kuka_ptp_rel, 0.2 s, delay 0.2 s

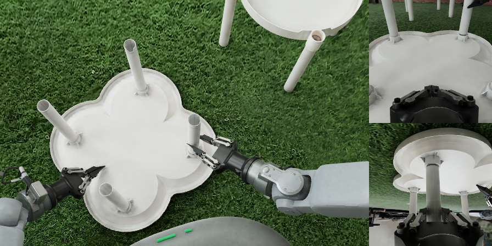R joints -29 41 -68 84 -132 -29 -18, 418 -99 132, 70 58 -41, -65 76 -1, 28. L joints 41 -62 12 -34 -16 -30 47, 440 159 22, 34 -78 -53, -92 -40 -1, 0. Camera 119 8 1248, 30 -8 -95, -26 -96 0

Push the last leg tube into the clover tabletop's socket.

R: PTP_REL {A1 -0.17, A2 0.12, A3 0.06, A4 -0.31, A5 -0.05, A6 -0.13, A7 0.05}
R: GRIP(0.0)
